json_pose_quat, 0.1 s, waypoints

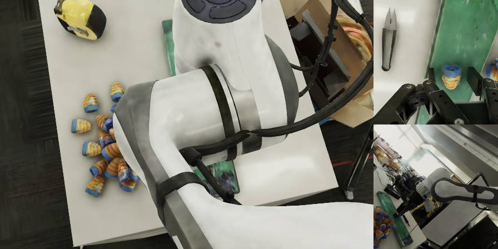R 669 102 36, 0 0 -100, -34 94 0, 48. Camera 462 148 700, 26 -2 -97, -8 -100 0
{"arm": {"position": [0.669, 0.102, 0.036], "rotation": [0.001, -0.173, 0.985, -0.001], "gripper": 0.048}}

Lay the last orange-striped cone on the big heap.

{"arm": {"rotation": [0.000, -0.170, 0.985, 0.000], "gripper": 0.004}}
